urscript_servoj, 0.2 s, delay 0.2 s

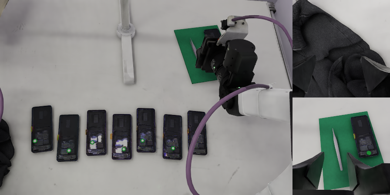R joints 6 104 43 40 2 5, 467 -258 81, 93 6 -35, 4 -100 -6, 43. L joints 15 54 18 -3 9 25, 263 364 64, 78 5 -62, -14 -96 -24, 86. Camera -2 4 722, 44 -11 -89, -2 -99 11
servoj([0.1041, 1.8112, 0.7425, 0.7003, 0.0426, 0.0837]) # right
rq_move(129) # right
servoj([0.2562, 0.9338, 0.3082, -0.0548, 0.1517, 0.4404]) # left
rq_move(0) # left

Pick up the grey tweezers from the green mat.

servoj([0.0862, 1.9515, 0.9108, 0.7030, -0.0802, -0.0005]) # right
rq_move(147) # right
